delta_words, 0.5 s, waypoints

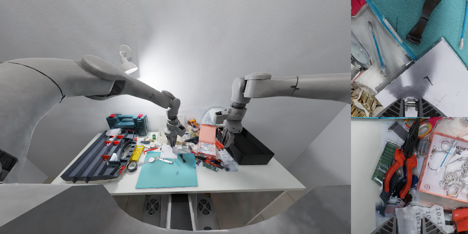R 294 430 426, 0 100 0, 4 0 100, 26. L -20 545 517, -1 100 0, -65 0 -76, 15. Base. Camera 585, 0 50 86, 100 0 0

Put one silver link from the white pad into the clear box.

R right 0 tipaway 0 open 1 L right 1 up 25 away 3 ccw 1 close 4
